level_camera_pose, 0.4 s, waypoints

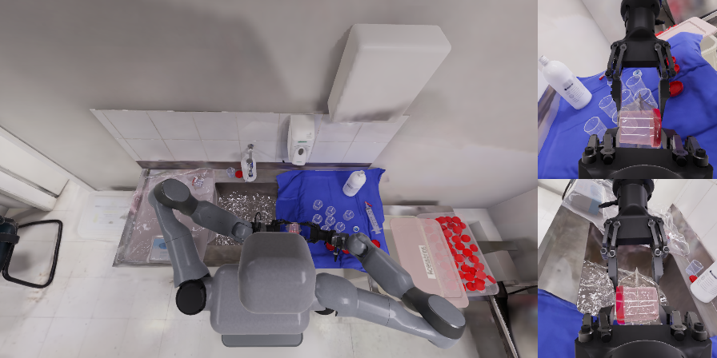R 168 1138 319, -79 51 34, 8 -47 88, 58. L 138 1137 323, 86 48 18, -7 47 -88, 54. Camera 1637, 2 88 47, 100 -2 0
R542784330421551534508453588058 L534784331586548518493547412054

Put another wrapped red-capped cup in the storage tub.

R542785330421551534508453588051 L534784331586548518493547412052
